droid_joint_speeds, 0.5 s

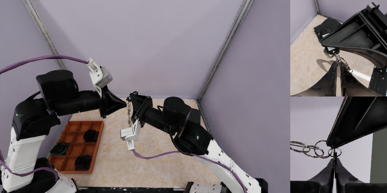R joints 54 74 99 -26 -7 -104, 251 -5 529, 50 87 -2, -18 13 97, 4. L joints -43 92 144 -64 20 4, 222 23 528, 43 -88 -20, -90 -44 0, 4. Camera -68 -52 857, 70 -1 -71, 1 -100 2

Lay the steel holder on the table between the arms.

[0.00, 0.00, 0.00, 0.00, 0.00, 0.00, 1.00, -0.01, 0.01, 0.02, -0.01, -0.01, 0.00, 1.00]
